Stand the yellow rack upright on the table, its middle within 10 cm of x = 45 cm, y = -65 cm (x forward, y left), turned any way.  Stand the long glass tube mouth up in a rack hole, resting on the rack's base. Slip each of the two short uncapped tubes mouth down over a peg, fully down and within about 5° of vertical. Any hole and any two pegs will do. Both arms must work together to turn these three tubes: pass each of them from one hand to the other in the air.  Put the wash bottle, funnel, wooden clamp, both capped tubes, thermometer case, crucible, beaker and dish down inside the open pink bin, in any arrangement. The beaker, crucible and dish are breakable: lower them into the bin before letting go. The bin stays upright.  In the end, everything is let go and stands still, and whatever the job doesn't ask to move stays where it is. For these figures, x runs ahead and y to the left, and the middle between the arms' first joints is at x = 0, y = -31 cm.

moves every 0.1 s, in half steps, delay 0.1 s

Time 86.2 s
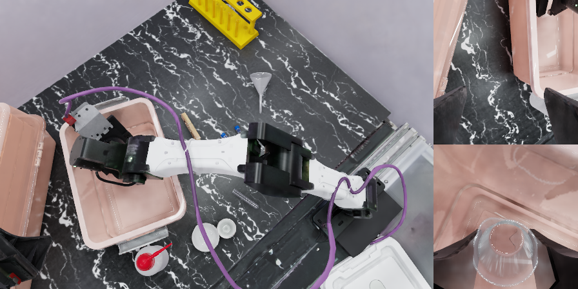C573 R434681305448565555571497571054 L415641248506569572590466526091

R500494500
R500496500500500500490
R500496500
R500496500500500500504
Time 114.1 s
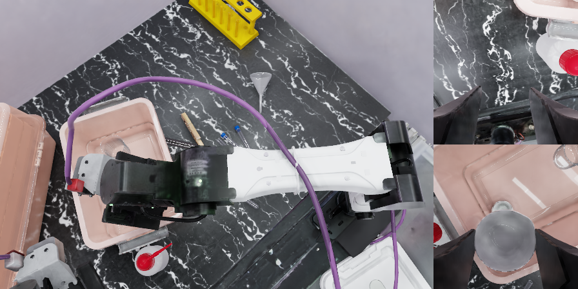C573 R461649268437577507513501599066 L444651224479590539589502545057

R448526530503502505490 L479534527522504508500
R445526524502500513490 L479524537522504508500
R431530525503500518490 L481540531520504507500
R439524522503500515490 L484532525516504506500
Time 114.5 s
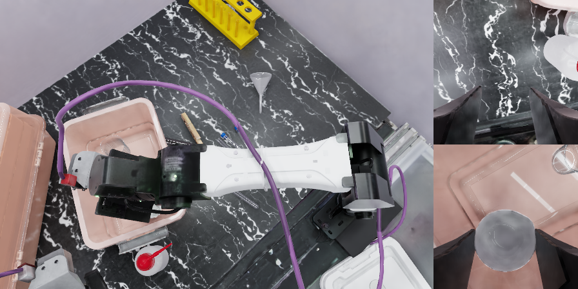C573 R455658271439579508514500599066 L443659222476587543589502546057

R443536527504502517490 L484510528515504505500
R441542529504502520490 L484492534515504505500
R436550532505502525490 L487492531512504502500
R448542530504502520490 L489494525510504501500
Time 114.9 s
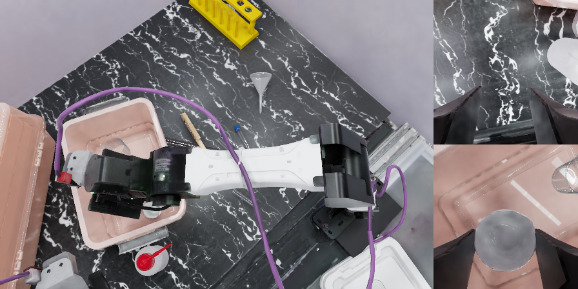C573 R447666274435575510515500599066 L442662222474585546589502546057

R453548531506502521490 L490496523507504501500
R454540529506502524490 L492498519506504500500
R454536526506502524490 L495500515
R461524524506502521490 L498500509
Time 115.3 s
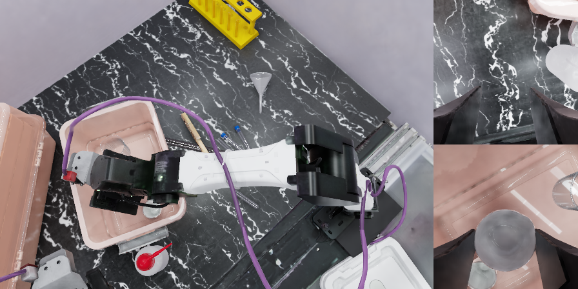C573 R444675277432572511515500599066 L441662224475584549589501545057

R469520521504502517490 L499498504
R477516517504502514490
R481516516505502512490
R485516514505502510490
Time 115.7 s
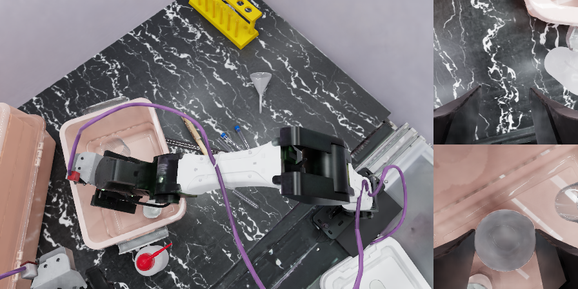C573 R441680278428569511516500599066 L441662225475583550590500544057

R490518515505502507490
R490514515503502505490
R491512513503502505490
R493512515503502505490
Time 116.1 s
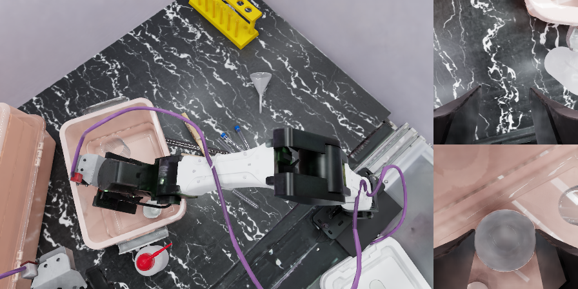C573 R440683278427568511516500599066 L441662225475583550590500544057

R494514513503502505490
R494514513503502505490
R494510513505502504490
R494504513
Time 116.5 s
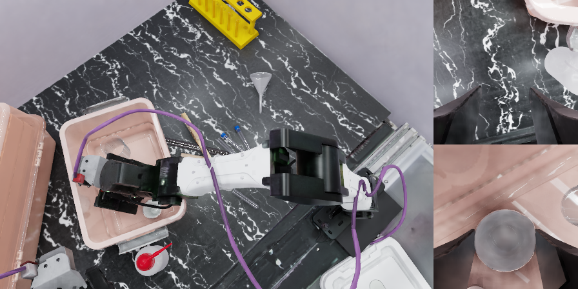C573 R440686278427568511516500599066 L441662225475583550590500544057

R493500515505502504490
R493498515503502505490
R493498515503502505490
R493498515503502505490
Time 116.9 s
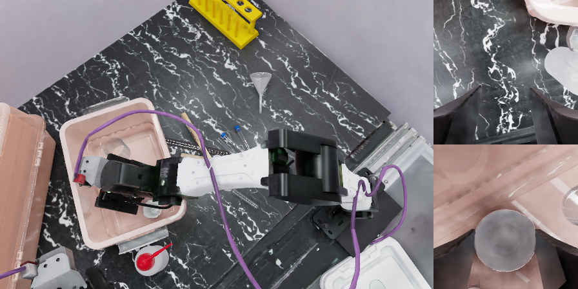C573 R440686278427567511515500599066 L441662225475583550590500544057

R495500512
R498502509
R500502506
hold
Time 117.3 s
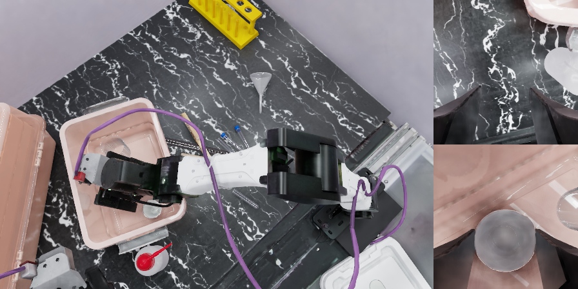C573 R439686279426566513516499599066 L441661226475583550590500544057

hold
hold
hold
R500498500500500500514
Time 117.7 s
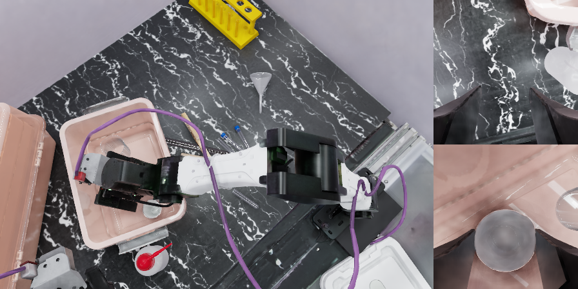C573 R439686280426566513516499599066 L441662225475583550590500544057

R500498500500500500513
R500498500500500500511
hold
hold
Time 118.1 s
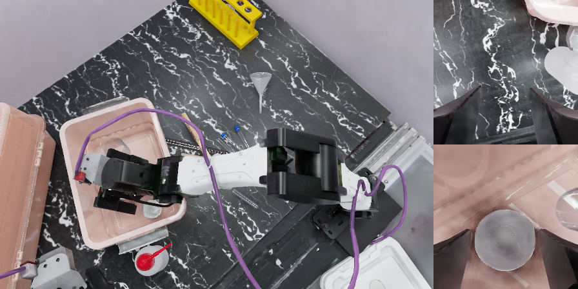C573 R439686280426566513516499599078 L441662225476583550590500544057

hold
R501482498
R501464498
R507436495499498492500
R511408493497498485500
R508390494499498486500
R519376490498496487500
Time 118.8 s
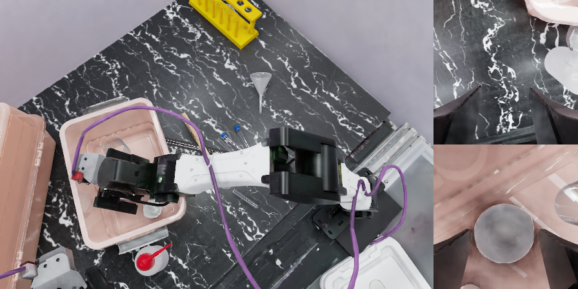C573 R440681280430570513516498599078 L441662225476583550590500544057

R543382487497496485500
R560380485496496480500
R547396485495496488500
R548390483496494499500
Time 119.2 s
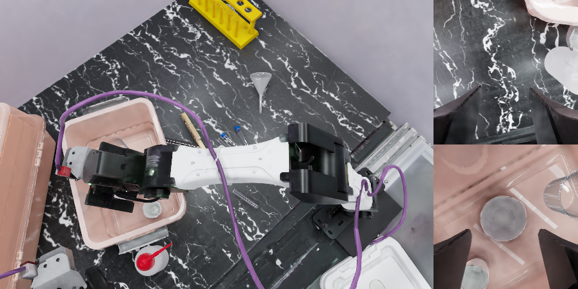C573 R444672279436576513516497599078 L441662225476583550590500544057

R555392481495494506500
R564386481495494509500
R573388473495490515500 L500486500
R577398466496488517500 L500474500
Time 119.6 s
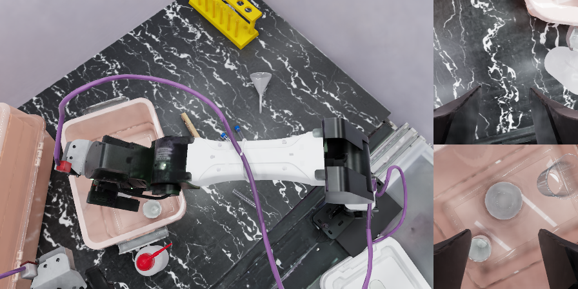C573 R450660279435575512515498599078 L441661225476583550590500544057

R580414458496486517500 L500464500
R574426445494484519500 L509458511
R569434438494482519500 L518456518
R569442425494480519500 L529452527498500496500
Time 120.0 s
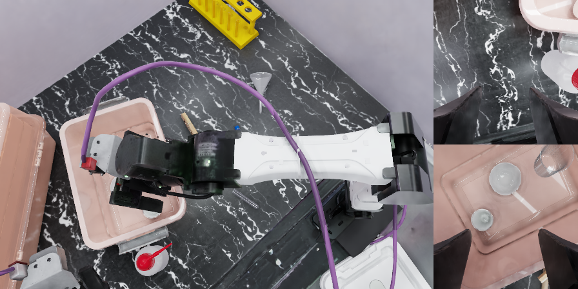C573 R463651276431571510513499599078 L440655227475582551590500544057

R545452438495482515500 L526470519
R548456441495482515500 L533476529
R552462442495482512500 L540482539497498497500
R573472436495480509500 L552474560498500496500
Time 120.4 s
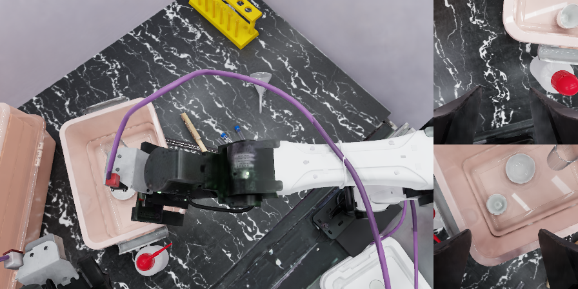C573 R471646269427568504506500600078 L444648232476582552590499543057

R557468443495482509500 L538480545
R560466446495480509500 L535482545
R565474448496480507500 L538488548499494502500
R582486444496478505500 L548486564
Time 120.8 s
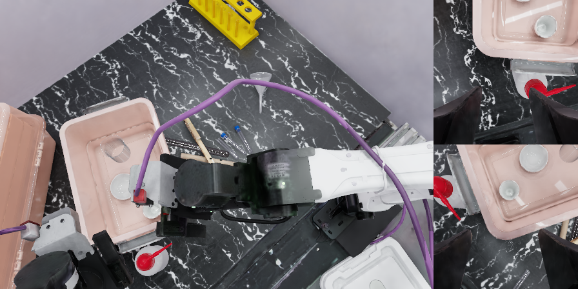C573 R480644263425566499500501600078 L450644241478582552591498542057

R566484451496482505500 L538492551
R567480455496482505500 L535494548502494504481
R573486460497482503500 L535492551502492507481
R595498457497480500500 L546490566503494508487
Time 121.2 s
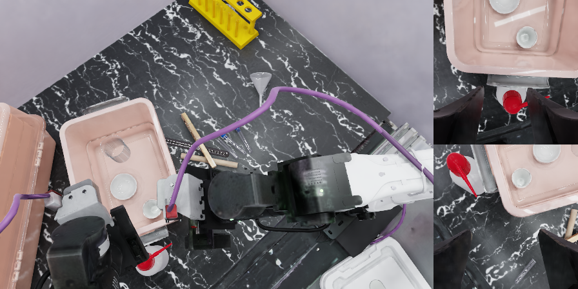C573 R489642258423563494493501600078 L456643250477582552591499541045

R578496464497482500500 L538494554502496507500
R579492473496484502500 L535498551502492507500
R581496479497484503500 L535494554505492510500
R599504479499482502500 L547490569508494509500
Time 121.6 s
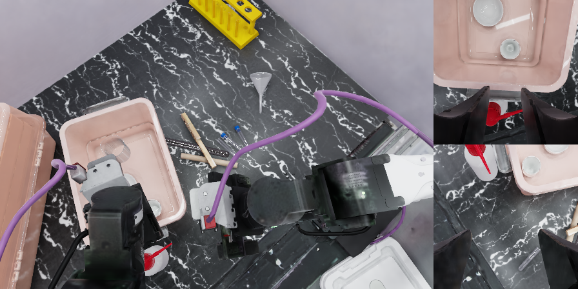C573 R500640255421560490488501599078 L463642260475582552591501541038

R581502479500484500500 L541496551506496508500
R574510487499486504500 L537498552506494508500
R570530494499488504500 L537494558508492509500
R584550500499490504500 L547490574511492512500
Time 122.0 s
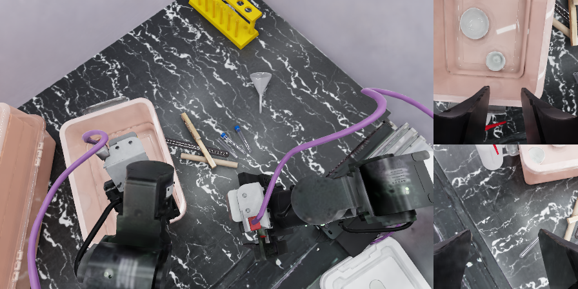C573 R511640255419557487484500599078 L469641269473580554591503542038

R564528496499490507500 L541498554508494509500
R541532495499492507500 L538506548507492511500
R524554497499494504500 L535504551507490511500
R521580500500496503500 L547500569511490512500
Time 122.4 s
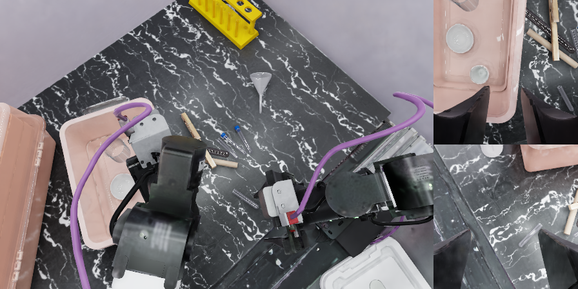C573 R521646257416552486483499599078 L476641279469577556590505543038

R514560496 L539504549507494511500
R502530494498496509500 L538516545504492511500
R492514494497496513500 L533516547504490511500
R493528496498498512500 L542518565507488511500
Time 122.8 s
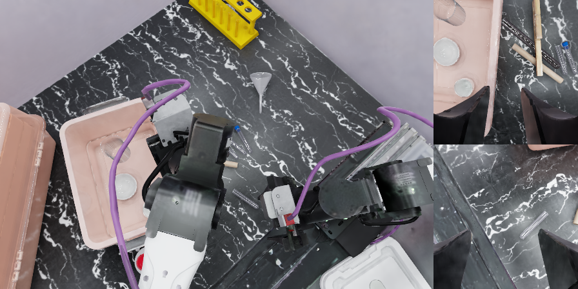C573 R524658257417555486482499598078 L482642289466574558589506545038

R497524495499496507500 L536522544504490511500
R494506495498498506500 L531534537502490510500
R491488495496498507500 L524540536502490510500
R494488495498498506500 L527542555505488510500
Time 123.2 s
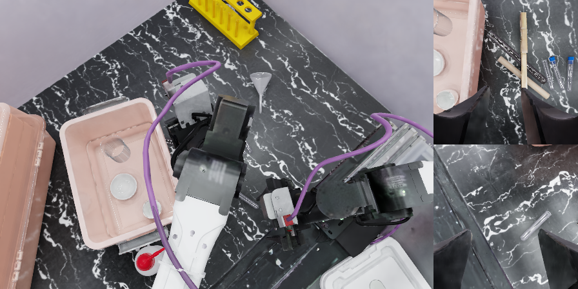C573 R524662257417553486482498598078 L488646298462572558587508548038

R497492495 L522536542505492510500
R498494493 L516548537505494507500
R498494493 L507554535505496504500
R500496494 L503558552510496503500
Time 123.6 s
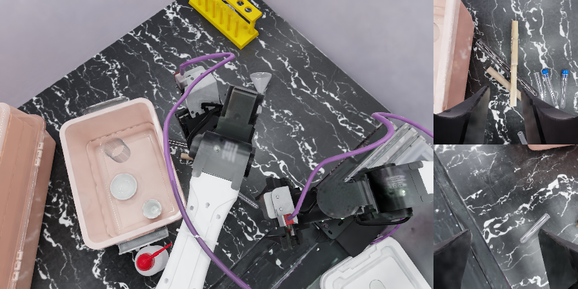C573 R523662257416552486483498598078 L490653306459570558586509550038

R500496494 L504554545509496502500
R500498497 L492558543510498501500
L479546540511500499500
L473542540513500498500
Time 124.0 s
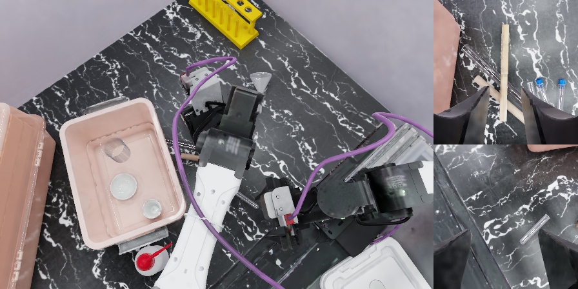C573 R523661257416552486483498598078 L491662311459570559586507551038

L473538538513504498500
L487528531511506496500
L496530520507506498500
L503522515507506498500
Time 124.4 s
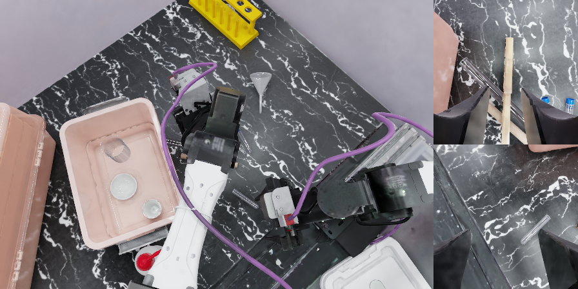C573 R523661257416552485482499598078 L486668315459568561585504552038

L502522513507506498500
L498528506503506500500
L496524505
L495516506506504500500
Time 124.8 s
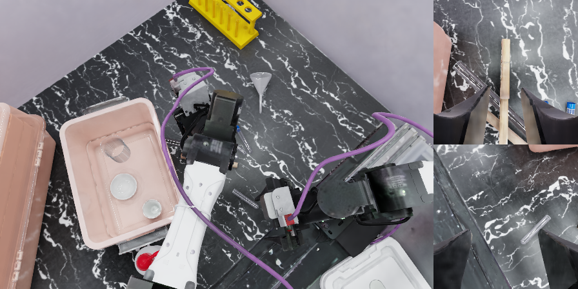C573 R523661257416552485482499598078 L486672317461567563586503551038

L498516506506504500500
L497516503
L499504504
L502496504
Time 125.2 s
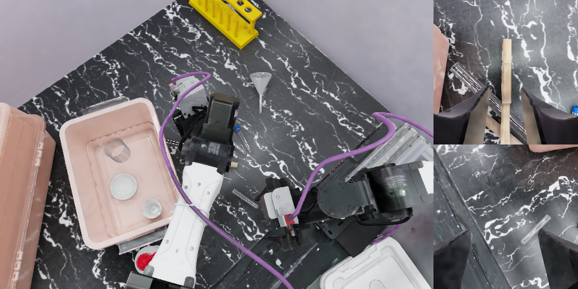C573 R523661257416552485482499598078 L485675317461567564586502550038

hold
hold
hold
L500492500
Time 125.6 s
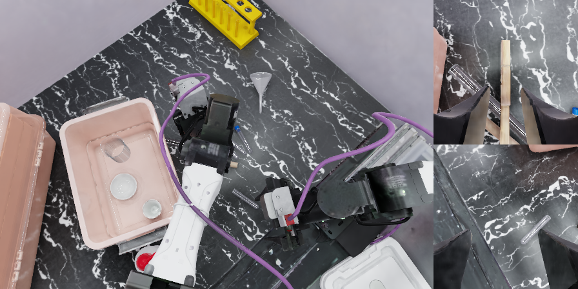C573 R523661257416552485482499598078 L485676317462567564587502550038

L500486503
L500484503
L500484500
L500484500
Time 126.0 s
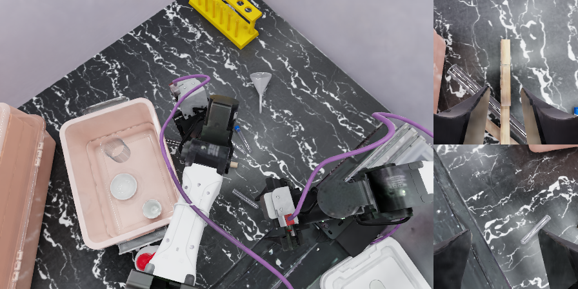C573 R523661257416552485482499598078 L485676317462566564587502549038

L500486500
L500492500
hold
hold
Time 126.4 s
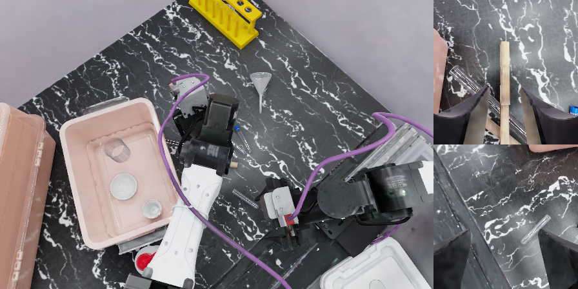C573 R523661257416552485482499598078 L485674318462566565587501549038

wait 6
L498522499
L498538499497502500500
L498542499
L499542502
L499542504
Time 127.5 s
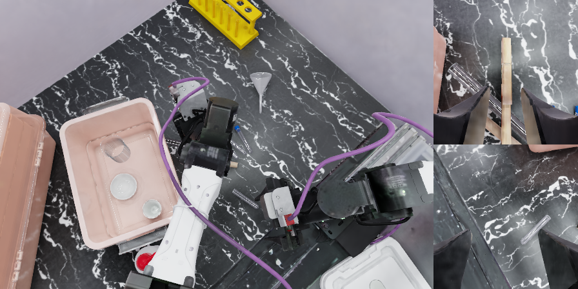C573 R523661257416552485482499598078 L485677317462566565587501549038

L499546504
L499544502
L500544503
L499548502
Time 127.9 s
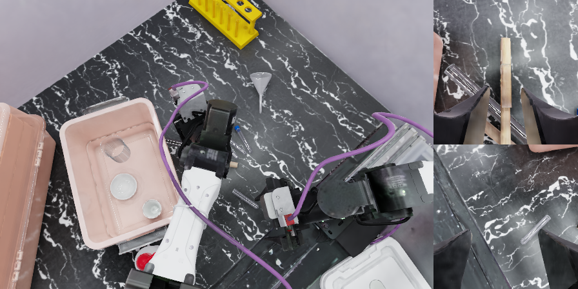C573 R523661257416552485482499598078 L485678317463565566587500549038

L499552502
L498552499
L498554499
L498558499493502502500
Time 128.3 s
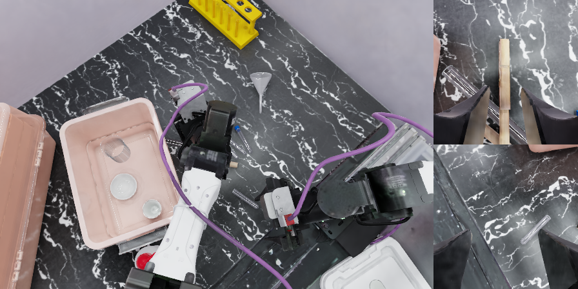C573 R523661257416552485482499598078 L485679318463564567587499549038

L498558499493502502500
L497556497493502502500
L498554496493502502500
L498550496492500503500
